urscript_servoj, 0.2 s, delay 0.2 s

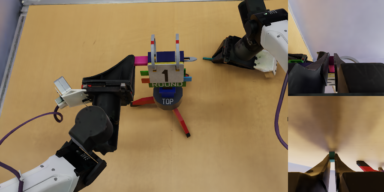R joints 13 145 125 -57 -14 116, 520 -104 14, 13 30 -94, -98 20 -7, 9. L joints -37 78 32 47 -37 -89, 373 117 245, 100 0 2, -2 1 100, 11. Camera 2 -2 854, 43 12 -90, 6 -99 -10
servoj([0.2236, 2.5381, 2.1882, -1.0002, -0.2502, 2.0237]) # right
rq_move(227) # right
servoj([-0.6474, 1.3621, 0.5605, 0.8280, -0.6415, -1.5537]) # left
rq_move(221) # left

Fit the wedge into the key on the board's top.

servoj([0.2107, 2.4974, 2.3141, -1.1878, -0.2980, 1.8634]) # right
rq_move(255) # right
rq_move(255) # left
